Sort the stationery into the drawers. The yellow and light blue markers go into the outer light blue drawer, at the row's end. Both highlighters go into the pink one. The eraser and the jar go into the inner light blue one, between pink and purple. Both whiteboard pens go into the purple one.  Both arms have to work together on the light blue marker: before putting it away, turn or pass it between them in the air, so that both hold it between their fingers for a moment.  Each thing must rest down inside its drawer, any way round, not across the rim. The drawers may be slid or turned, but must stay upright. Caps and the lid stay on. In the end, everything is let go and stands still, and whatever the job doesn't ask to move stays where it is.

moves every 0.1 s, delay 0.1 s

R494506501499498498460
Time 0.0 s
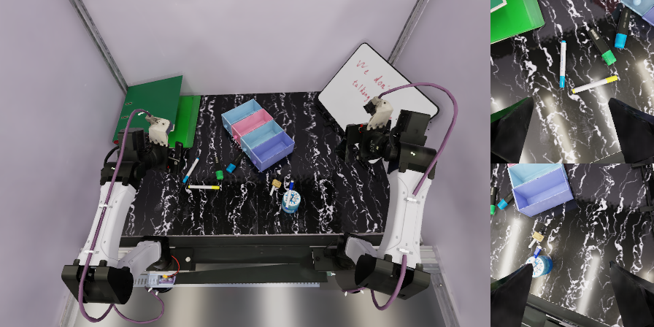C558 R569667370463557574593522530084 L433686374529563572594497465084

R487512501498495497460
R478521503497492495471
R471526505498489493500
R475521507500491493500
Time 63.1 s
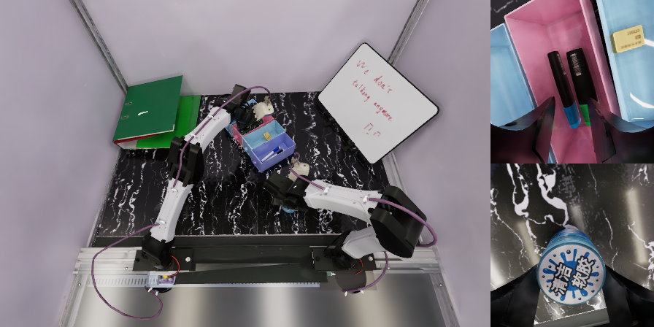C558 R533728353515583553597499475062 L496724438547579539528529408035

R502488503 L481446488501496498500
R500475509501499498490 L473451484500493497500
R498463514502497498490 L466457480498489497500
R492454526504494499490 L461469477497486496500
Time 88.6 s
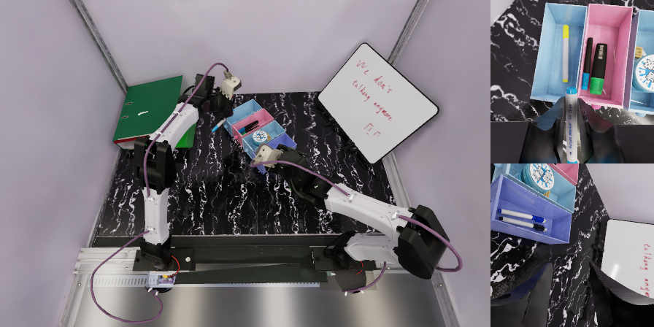C558 R531693381477542588552429548040 L479701439556560557568506426011

R536511483480508508500 L509493520506496498490
R534509481479508510500 L509493520506496498490
R538508481477510512500 L511492524507495497490
R541505480476512514500 L511493525508495497490
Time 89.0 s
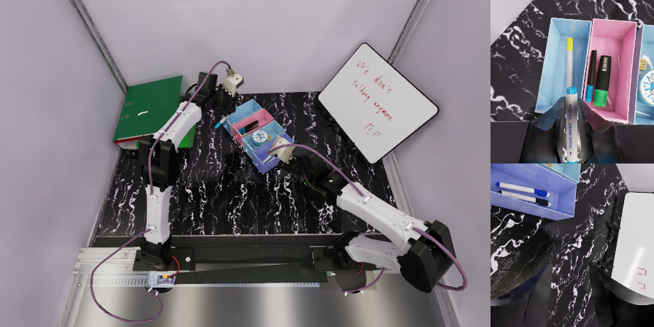C558 R542693380481553583563442551040 L482700444557557559568508427011

R535507478475511515500 L512494524508495497490
R530510477474510515500 L512492525508496497490
R525511476473509516500 L512491525508496497490
R521513477473509516500 L511490525508496497490
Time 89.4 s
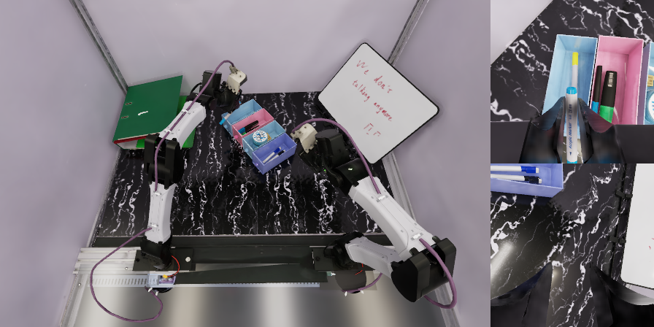C558 R555691378484566574579464549040 L486701451558552563569510428011

R511514479478505512500 L507491519506495497490
R508514479478505512500 L507492518506495497490
R506512479479505512500 L507492517506495497490
R506509482481506511500 L507491516506496497490
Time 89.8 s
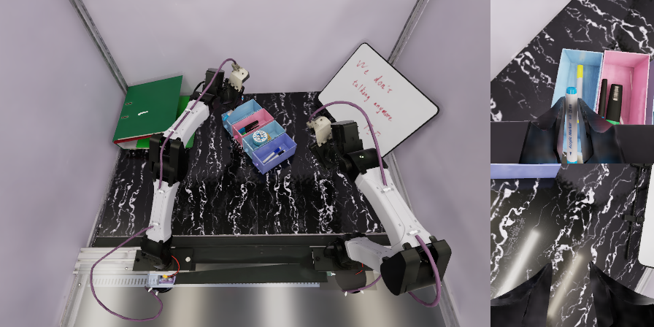C558 R559692376481574565585479549040 L488700454558549565570512429011

R507508483482507510500 L506492515506496497490
R504508481483506510500 L506493513505496498490
R504507482484505510500 L505491513506496498490
R506506483487504508500 L506491514505496498490
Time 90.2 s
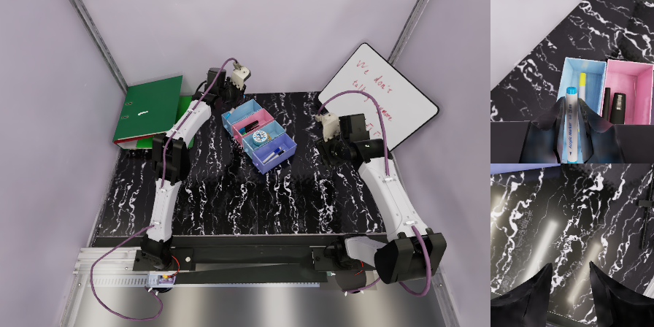C558 R562692375479580557590493543040 L490700457558546567570513430011

R505506484489502506500 L506492513504496498490
R503506484491501504500 L505492513504496498490
R501505486492500503500 L502496509502496499490
R499505487494499502500 L500498505501496499490
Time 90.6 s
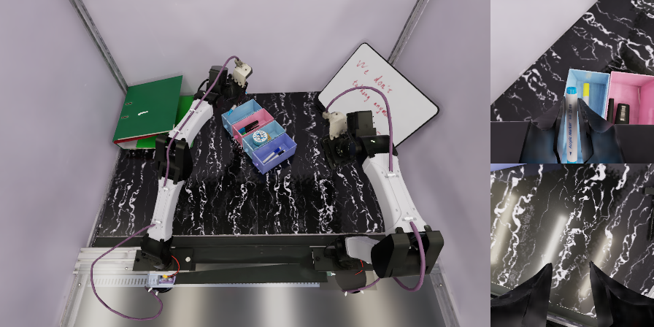C558 R564692374478581554591497541040 L492699460559543568570514431011

R498505488494499502500 L499498504500496499490
R498505489495499501500 L499498503500497499490
R499505489495499501500 L499498503500497499490
R499504489495500501500 L499498503500497500490
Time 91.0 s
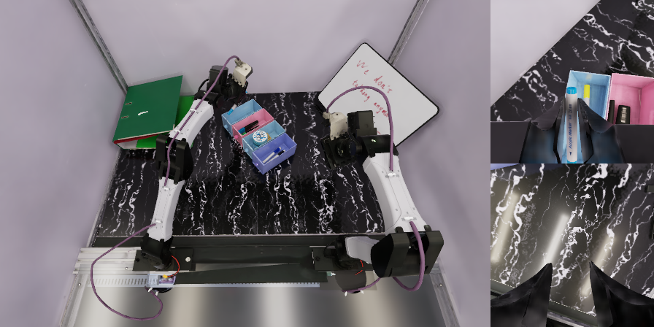C558 R564692374478581554591498541040 L492698460559543569571514431011

R499504489495500501500 L499499502500497500490
R499504489495500501500 L499499502500497500490
R499504490495499501500 L499500502500497500490
R499504490495499501500 L499500502500497500490
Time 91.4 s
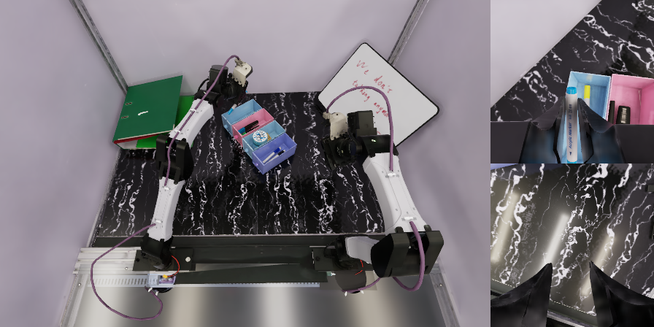C558 R564693373478582553591498541040 L492698460559543569571514431012

R499504491496499501500 L499500502500497500490
R499503493497500501500 L499500502500497500490
R499503493497500501500 L499500502500497500490
R499503493497500501500 L499500502500497500490
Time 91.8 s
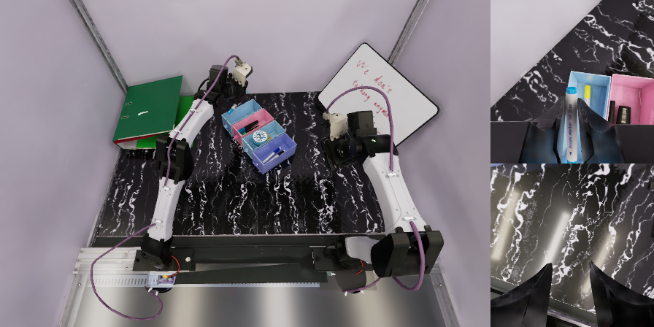C558 R564693373477582552591499541040 L491698460558543569571515431012

R500503493497500501500
R500503493497500501500
R500503493497500501500
R499503493497500501500
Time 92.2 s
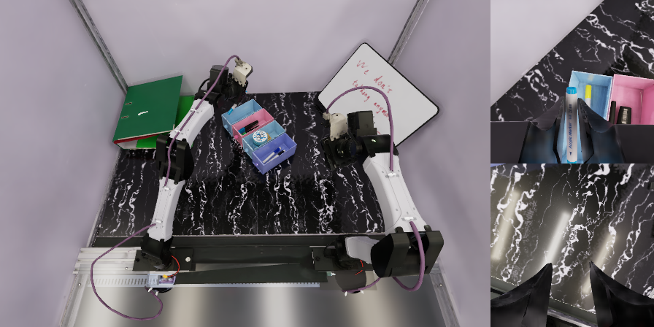C558 R564693373477582552591499541040 L491698461557543570572515432012

R499503493497499501500
R499503494
R499503495
R500503495
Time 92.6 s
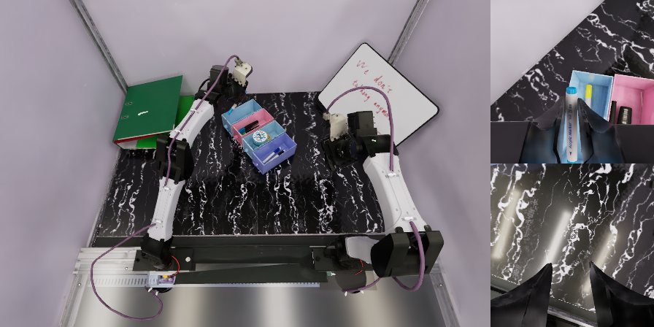C558 R563693372477582552591500541040 L491698461556544570573514433012

R500503495
R500503495
R500502495
R499503495
R500502496
R500502496
R500502496
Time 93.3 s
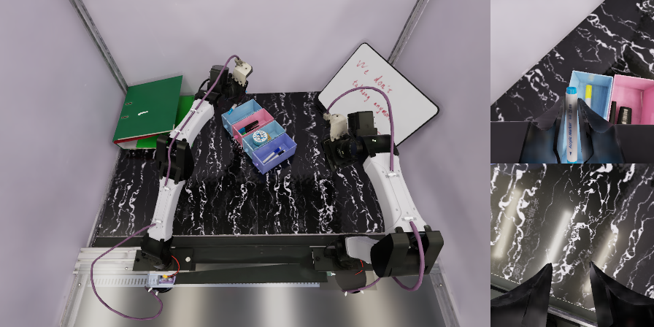C558 R563693372476583551591500541040 L491698461556543570573514433012

R500502497 L502503502
R500502497 L504506505
R500502497 L505517507
R500502497 L506527508
R500502497 L503537505
R500502497 L501543503
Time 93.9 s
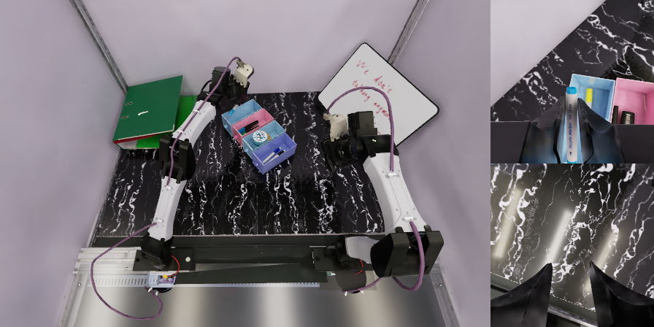C558 R563693372476583551591501541040 L493703463557542571572515433012

R500502498 L500548500
R500501498 L499546500
L500536501
L500532501
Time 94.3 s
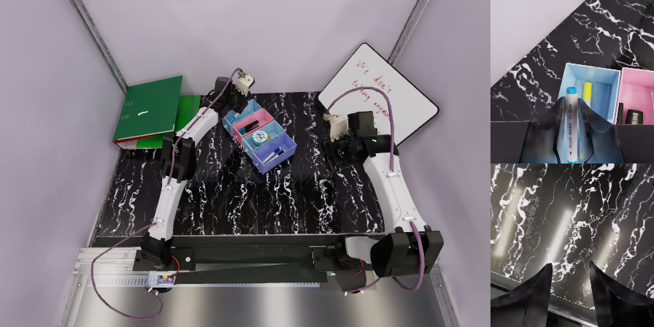C558 R563693371476583550591501542040 L493716463557544570572514432012

L500525501
L499521500
L499517499
L498517497
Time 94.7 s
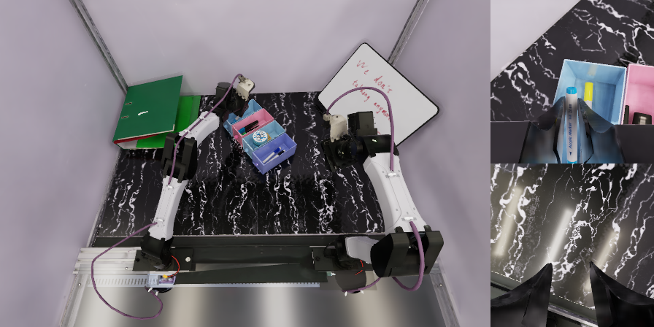C558 R563693371476583550591501542040 L493719464557542571572515433012

L498516496498500500514
L497517496497500500509
L497515496497500500508
L497515496
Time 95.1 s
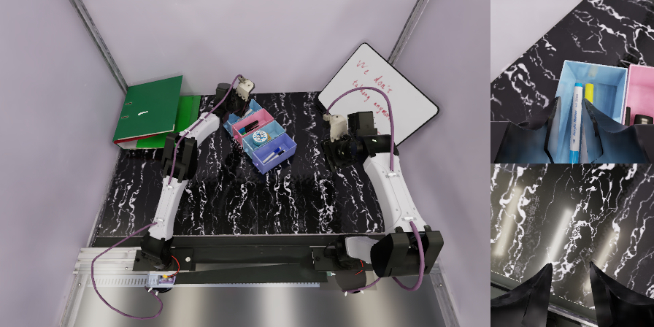C558 R563693371476583550591501542040 L494719464557541571573515433021

L497516495497500501500
L497516495497500501500
L497517495497500501500
L497516495496500501500
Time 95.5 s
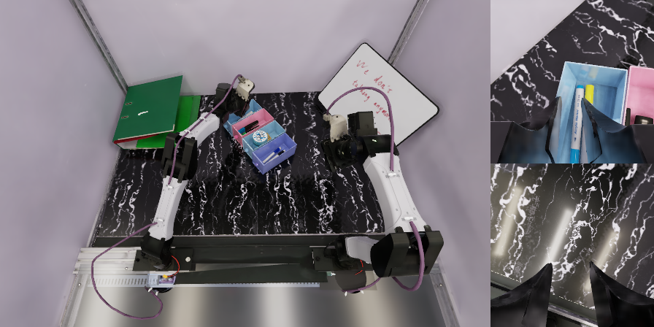C558 R563693371476583550591501542040 L494719464557540572573515433020

L497516495496500501500
L497507495496500501500
L497499495496500501500
L497484495496500501500
L497468495497500501500
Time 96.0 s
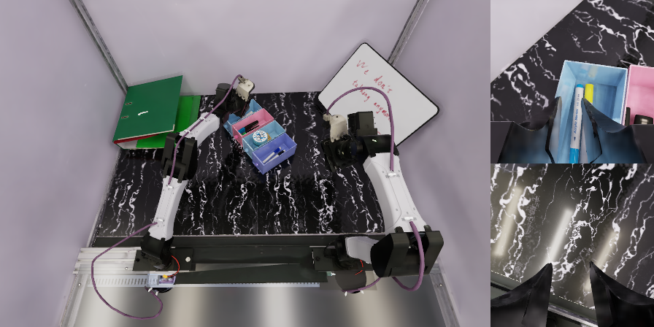C558 R563693371476583550591501542040 L493720464557542571573515433020

L496459495
L494458492
L487466484
L481466478
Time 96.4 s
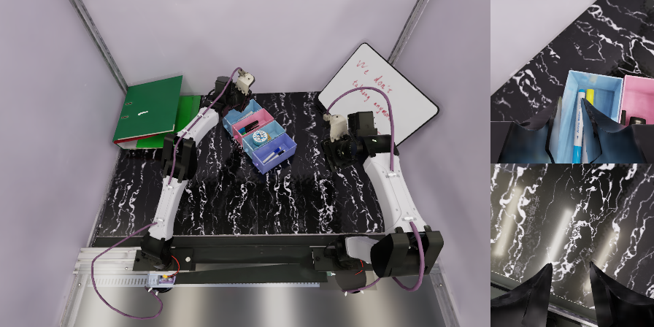C558 R563693371476583550591501542040 L494712464557543570573514433020

L474464473
L471463470
L469467471502501499520
L467473474504501499520
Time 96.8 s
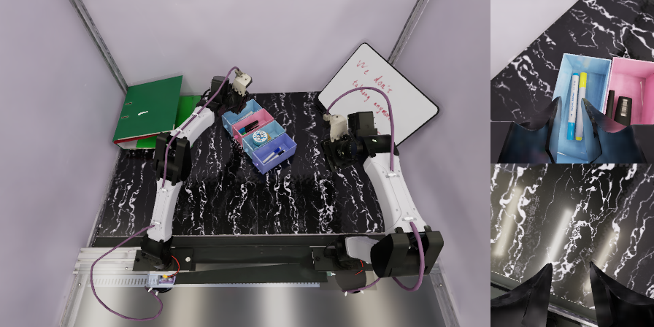C558 R563693371476583550591501542040 L488707455556546569573512433025

L469479476504501499514
L471483476504502499500
L475482478504502499500
L477482479505503499500
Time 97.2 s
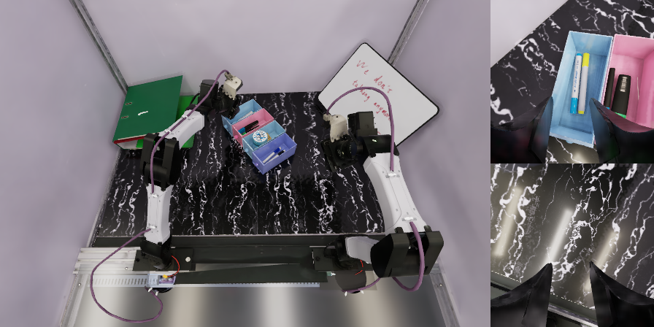C558 R563693371476583550591501542040 L480707449555546569574511434040

L483481485505503499500
L485482486505503499500
L486484487504502499500
L487488486503502500500
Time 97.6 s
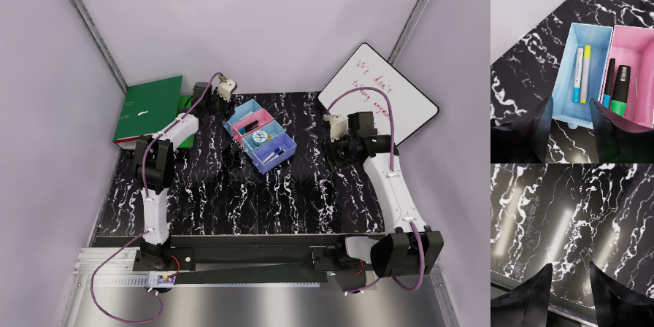C558 R563693371476583550591501542040 L477705446556545570574512433040

L486487486503502500500
L487486488504502500500
L487487487503502500500
L487487488503502500500
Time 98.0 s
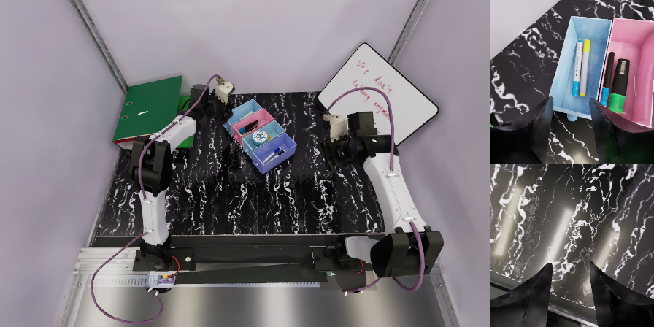C558 R563693371476583550591501542040 L475705444556545570574512434040

L487487487503502500500
L488488488503502500500
L489489489503502500500
L492488491503502500500
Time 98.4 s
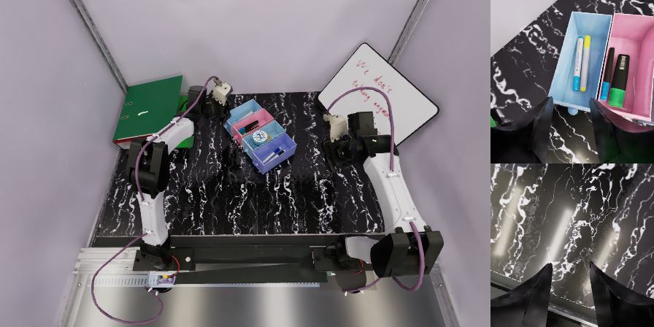C558 R563693371476583550591501542040 L473705442556545570574512434040

L493489492503502500500
L493489492503502500500
L493489492502502500500
L493489492502502500500
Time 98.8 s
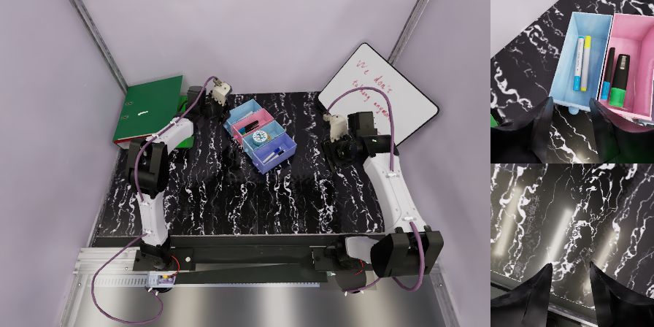C558 R563693371476583550591501542040 L473705442556544570574512434040

L493489492502502500500
L493489492502502500500
L493489492502502500500
L493489493502502500500
L493489493502502500500
L493490494
L495493494
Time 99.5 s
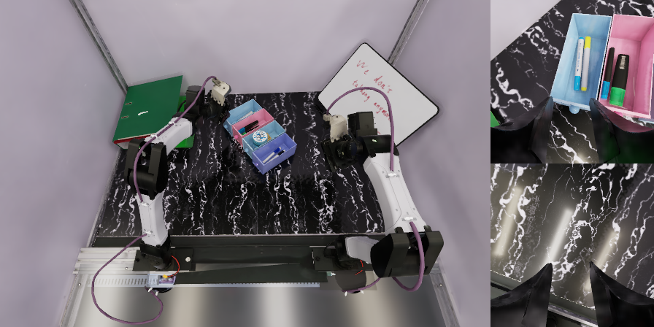C558 R563693371476583550591501542040 L472703442556543570573513433040

L496496494
L496497494
L496496494
L496497494
L496496494
L496496494
L496497494
L496496494
L496496494
L496496494
L496496494
L496497494
L496496495
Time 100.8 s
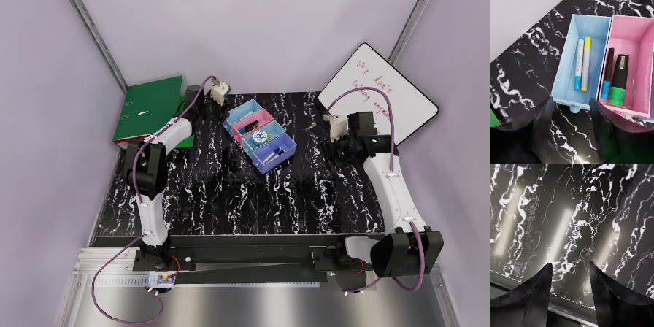C558 R563693371476583550591501542040 L472703441557543570573513433040

L497497497
L498499498
L499501498
L499501498
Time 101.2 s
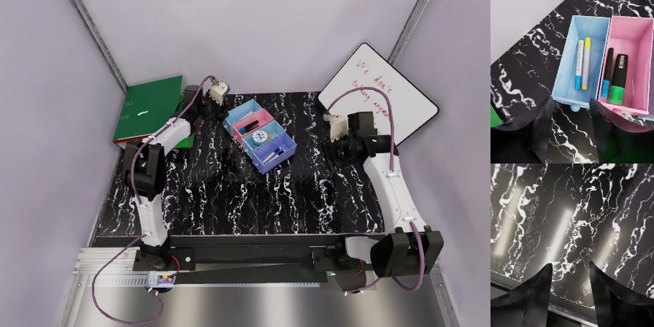C558 R563693371476583550591501542040 L472702441557543570573513433040

L499501498
L499501498
L499500498
L499500499
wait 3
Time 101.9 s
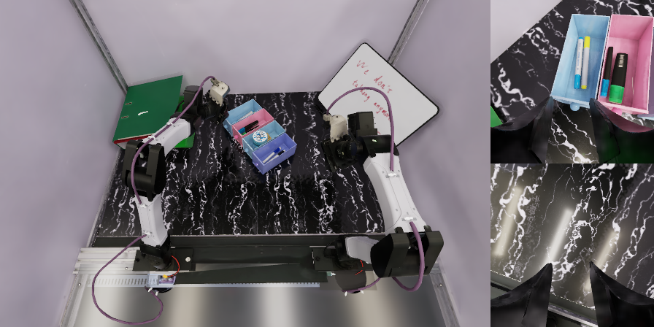C558 R563693371476583550591501542040 L472702440557543570573513432040

hold
hold
hold
hold
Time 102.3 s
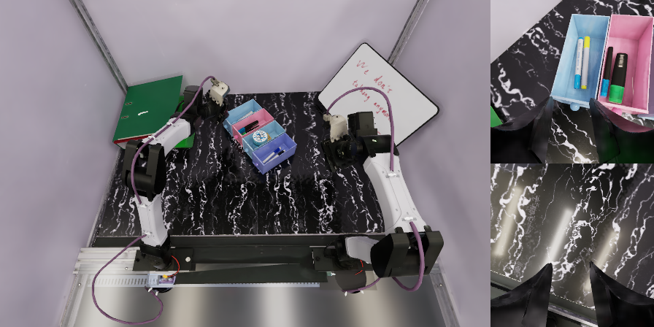C558 R563693371476583550591501542040 L472702440557543570572513432040

done
